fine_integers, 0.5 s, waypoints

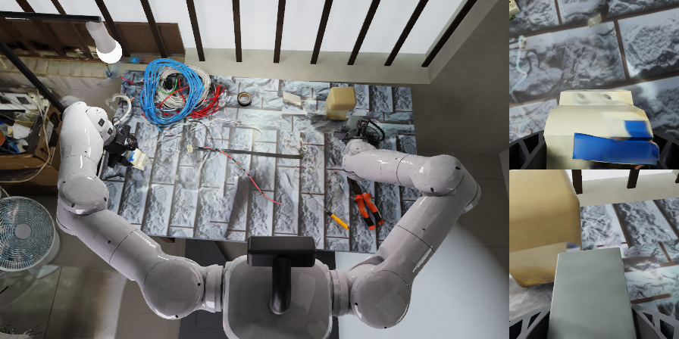R 562 -297 98, 75 -15 -65, -20 -98 1, 49. L 429 470 112, -6 -25 -97, -97 23 0, 50. Camera -23 48 1292, 34 1 -94, 3 -100 0
56208,-29680,9844,27597,-2684,12750,4860,42861,47047,11162,18249,-22940,2326,4964

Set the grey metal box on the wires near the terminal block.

56402,-29475,10444,27625,-2577,12860,514,42777,46969,11178,18359,-22868,2370,697
